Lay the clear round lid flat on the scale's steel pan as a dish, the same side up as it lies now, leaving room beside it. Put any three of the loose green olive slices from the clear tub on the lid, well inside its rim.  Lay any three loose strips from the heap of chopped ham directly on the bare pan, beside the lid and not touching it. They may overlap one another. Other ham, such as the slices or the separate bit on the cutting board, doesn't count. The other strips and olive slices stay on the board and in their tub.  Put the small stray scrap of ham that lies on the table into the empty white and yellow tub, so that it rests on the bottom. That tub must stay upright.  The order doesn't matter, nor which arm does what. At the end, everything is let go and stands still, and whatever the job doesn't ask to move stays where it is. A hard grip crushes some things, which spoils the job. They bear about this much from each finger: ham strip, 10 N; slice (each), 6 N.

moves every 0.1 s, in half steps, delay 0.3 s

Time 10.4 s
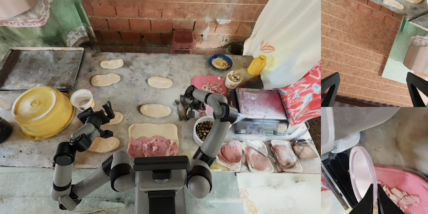C559 R578756401573566486443572541005e573667345 L436664354496535594407533484089e405712266

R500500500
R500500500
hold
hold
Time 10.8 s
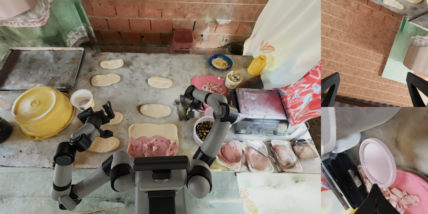C559 R578756401574566486443572541000e574667344 L436664354496535594407533484089e405712266

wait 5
R507484488500500506528
R511470476500502510528
R511488486498504504519
R506512498496504498500
R500532496492502496500
R500530492492502496500
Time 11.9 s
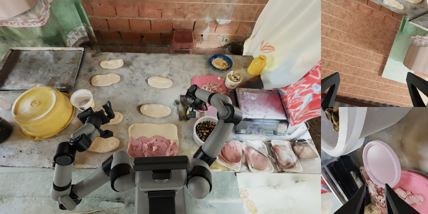C559 R579753399571569485441569542026e576665342 L436664354496535594407533484089e405712266

R502520496494502496500
R502518498
R502518498496502498500
R502520498496502496500e481510511
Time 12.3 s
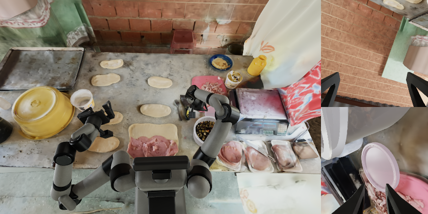C559 R579756399572567483443572541027e575668344 L436664354496535594407533484089e405712266

R502516496e483508511
R500510498
R500506498
R500506498
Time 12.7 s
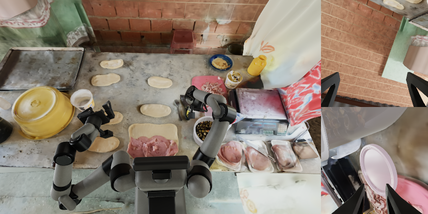C559 R580759399574565481445574540027e573669346 L436664354496535594407533484089e405712266

R500506498
R500506498
R500504498
hold
hold
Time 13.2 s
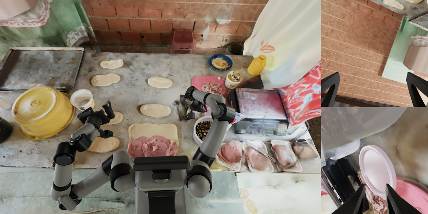C559 R580760399574565481446574539027e572670346 L436664354496535594407533484089e405712266

hold
R506520500502500504500
R510538500502500506500
R512536499
R510528498
R506522502
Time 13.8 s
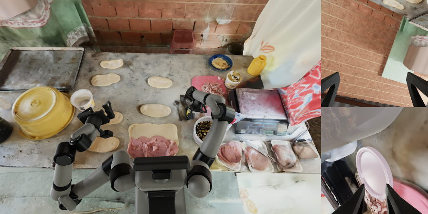C559 R580762399572566481444573540027e572671346 L436664354496535594407533484089e405712266

R506516504
R510514502
R512510505
R510504502
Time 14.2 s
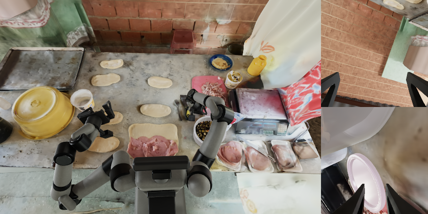C559 R581768398571567480443572539027e572675347 L436664354496535594407533484089e405712266

R508504502
R512504503
R516506501
R518508501
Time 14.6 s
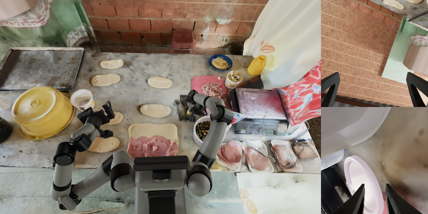C559 R582770398571567480443572540027e572676347 L436664354496535594407533484089e405712266

R518508503
R516508501
R506508494
R504508494
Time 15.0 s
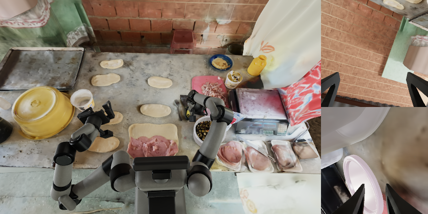C559 R583770399571567480443572539027e572676347 L436664354496535594407533484089e405712266

R506506496
R506506496
R506506496
R506506496
R506506496
R506506496
R506506496
R506506496
R506506496
R506506496500500500495
R506506496500500500495
R506504496500500500492
R504502496500500498492
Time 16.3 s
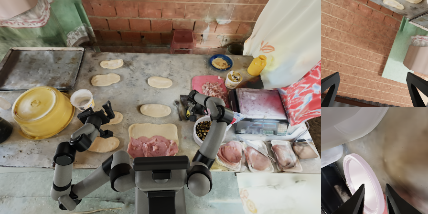C559 R584771400572567481443572540026e573677347 L436664354496535594407533484089e405712266

R504502498500500498492
R500500500500500500493
R500498500500500500495
R500498500500500500495
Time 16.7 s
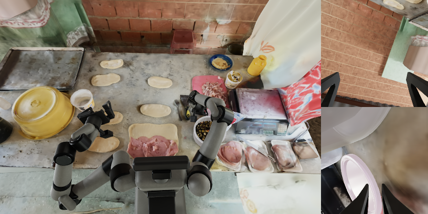C559 R585771399572567481443572540016e573677347 L436664354496535594407533484089e405712266

R500498502500500500506
hold
hold
hold
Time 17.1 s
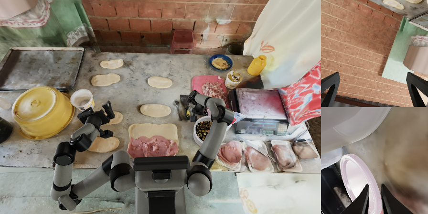C559 R585771399572567481443572540015e573677347 L436664354496535594407533484089e405712266

R494494504500500500490
R490488508
R487484511
R483480511
R483478511
R488476509
R487472511
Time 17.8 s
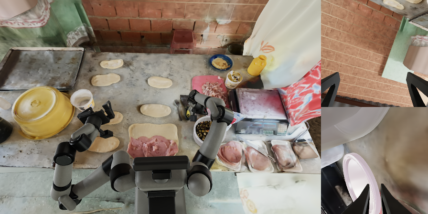C559 R584770400572567480444572541014e573677347 L436664354496535594407533484089e405712266

R488472509
R488468509
R490466510
R488462509
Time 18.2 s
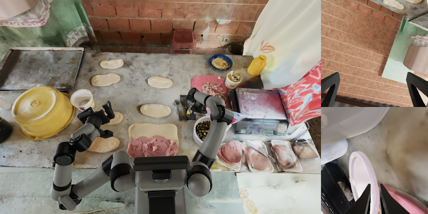C559 R582767401572567480444572540011e572675347 L436664354496535594407533484089e405712266

R488462507
R490462508
R490462506
R492476502
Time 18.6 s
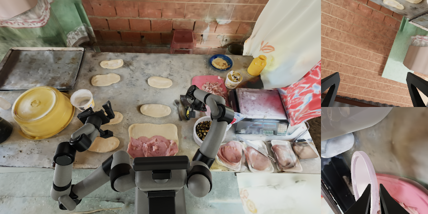C559 R581761402572567480444572541011e572673347 L436664354496535594407533484089e405712266

R494488502
R496496500
R498496498
R498496498
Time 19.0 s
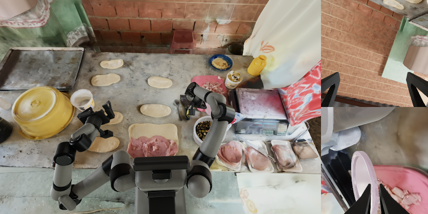C559 R580756403572567481444572541011e571670346 L436664354496535594407533484089e405712266

R496498498
R498496500
R498496502
hold
hold
